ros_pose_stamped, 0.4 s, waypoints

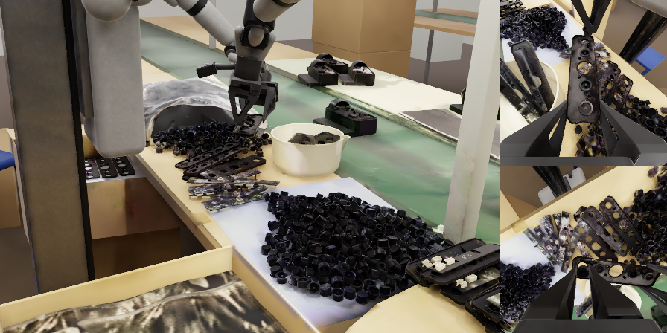R 266 14 151, -17 6 -98, 43 90 -2, 20. L 360 126 111, -47 -64 -62, -82 57 3, 49. Camera -252 -1097 493, 42 84 -35, 90 -44 2
right_pose: {position: {x: 0.2663, y: 0.0143, z: 0.1507}, orientation: {x: -0.218, y: -0.972, z: -0.012, w: 0.091}}
right_gripper: {position: 0.0198}
left_pose: {position: {x: 0.3604, y: 0.1258, z: 0.1114}, orientation: {x: 0.419, y: -0.795, z: 0.191, w: 0.394}}
left_gripper: {position: 0.0486}

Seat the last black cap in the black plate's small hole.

right_pose: {position: {x: 0.2640, y: 0.0153, z: 0.1500}, orientation: {x: -0.214, y: -0.972, z: -0.018, w: 0.093}}
right_gripper: {position: 0.0068}
left_pose: {position: {x: 0.3612, y: 0.1276, z: 0.1094}, orientation: {x: 0.422, y: -0.795, z: 0.189, w: 0.392}}
left_gripper: {position: 0.0306}
